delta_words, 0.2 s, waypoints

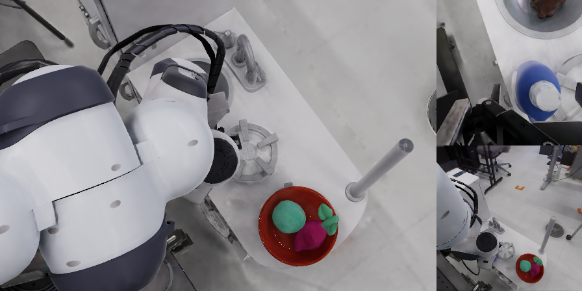R -33 1152 291, -8 95 30, 96 0 28, 82. Camera 1232, 0 97 25, 100 0 0

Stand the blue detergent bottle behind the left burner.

R right 0 tipaway 0 open 1
